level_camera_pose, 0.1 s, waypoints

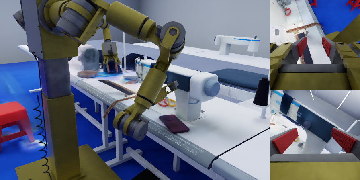R 153 312 988, 58 -10 81, 66 -53 -54, 83. L -140 345 1414, 18 77 -62, -96 1 -27, 43. Camera 476, 0 32 95, 100 0 0
R538578497558490581566447446083 L465586604518577438404501473043

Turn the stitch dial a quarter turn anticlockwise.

R533579506577496564563484424083
